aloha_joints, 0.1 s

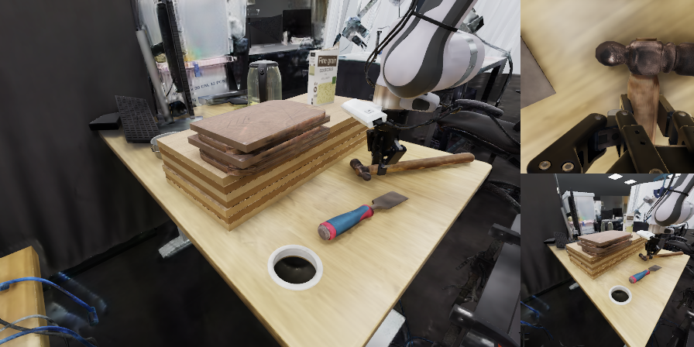R joints -7 15 -4 -146 1 161 108, 446 -83 19, 0 0 -100, 87 -49 0, 28. Camera 164 513 357, 70 -51 -50, -61 -79 -4
[-0.118, 0.258, -0.066, -2.548, 0.014, 2.813, 1.881, 0.32]

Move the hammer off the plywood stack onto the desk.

[-0.126, 0.258, -0.063, -2.548, 0.011, 2.811, 1.870, 0.00]
